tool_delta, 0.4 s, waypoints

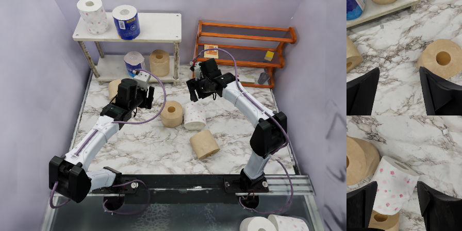R 121 782 551, -33 80 49, 86 5 50, 64. L -124 735 512, 31 48 82, 93 1 -36, 64. Camera 958, 0 87 49, 100 0 0

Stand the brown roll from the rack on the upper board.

R474602382481516529499 L447565540486510505499
